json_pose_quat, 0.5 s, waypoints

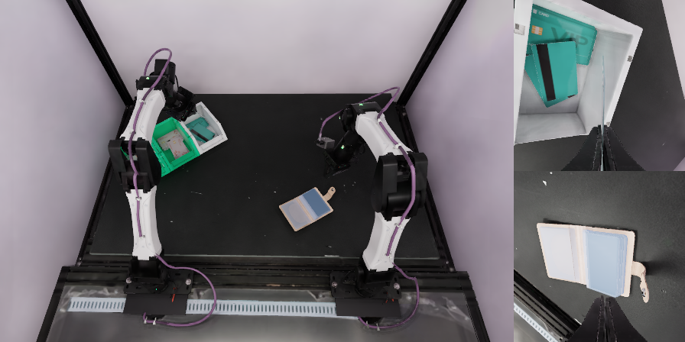R 317 -208 118, -23 35 -91, 45 -79 -42, 0. L 552 246 150, 41 -30 -86, 70 -50 51, 0. Camera -171 -12 956, 51 3 -86, 2 -100 -2
{"right": {"position": [0.317, -0.208, 0.118], "rotation": [0.205, -0.943, -0.253, 0.065], "gripper": 0.000}, "left": {"position": [0.552, 0.246, 0.150], "rotation": [0.234, 0.858, 0.442, 0.119], "gripper": 0.000}}

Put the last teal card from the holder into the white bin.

{"left": {"position": [0.554, 0.247, 0.121], "rotation": [0.178, 0.866, 0.458, 0.092]}}
